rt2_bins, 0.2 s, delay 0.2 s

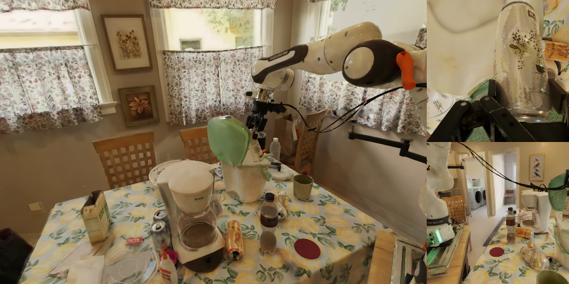R 655 -236 335, 8 42 -90, -87 48 14, 60. Camera 156 550 687, 64 -67 -37, -74 -67 -7

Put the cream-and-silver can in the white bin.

0 132 128 104 131 119 140 80
